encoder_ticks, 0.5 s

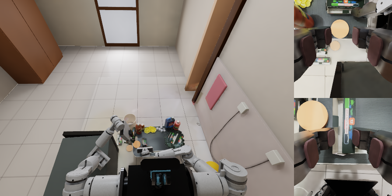R joints 142 -110 -19 67 33 -78 -80, 444 49 55, 41 0 -91, 2 -100 1, 47. L joints -118 -86 130 -102 -35 107 35, 491 180 197, 1 -28 -96, -100 -3 -1, 57. Camera -86 66 1549, 65 -3 -76, -3 -100 2
3660,796,1832,2808,2425,1161,1140,47,706,1068,3531,888,1655,3266,2442,57

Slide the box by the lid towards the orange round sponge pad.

3666,777,1831,2772,2443,1167,1122,47,708,1067,3531,889,1653,3266,2442,57
